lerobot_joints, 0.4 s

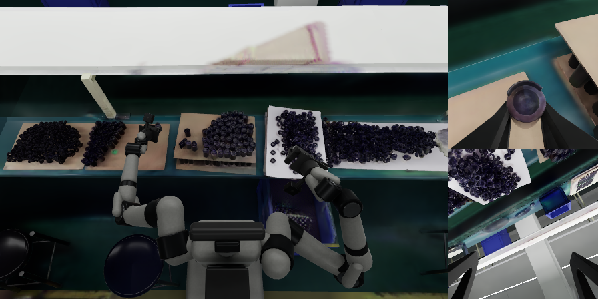R joints 42 70 126 -141 28 -38 -90, 275 -266 422, 79 -3 -61, 34 85 40, 89. L joints -15 44 -3 -89 32 30 -28, 615 340 96, 77 -33 -54, -39 -92 0, 27. Camera -117 17 1197, 48 -2 -88, -2 -100 1
{"right_j1.pos": 42.4, "right_j2.pos": 69.5, "right_j3.pos": 125.9, "right_j4.pos": -140.7, "right_j5.pos": 28.2, "right_j6.pos": -38.4, "right_j7.pos": -89.7, "right_grip.pos": 99, "left_j1.pos": -14.6, "left_j2.pos": 44.4, "left_j3.pos": -2.5, "left_j4.pos": -89.4, "left_j5.pos": 31.7, "left_j6.pos": 30.1, "left_j7.pos": -28.0, "left_grip.pos": 30}

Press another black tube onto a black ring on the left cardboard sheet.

{"right_j1.pos": 42.2, "right_j2.pos": 70.0, "right_j3.pos": 126.0, "right_j4.pos": -140.6, "right_j5.pos": 28.5, "right_j6.pos": -38.1, "right_j7.pos": -90.0, "right_grip.pos": 99, "left_j1.pos": -17.1, "left_j2.pos": 35.7, "left_j3.pos": -3.6, "left_j4.pos": -71.5, "left_j5.pos": 23.1, "left_j6.pos": 17.6, "left_j7.pos": -33.1, "left_grip.pos": 0}
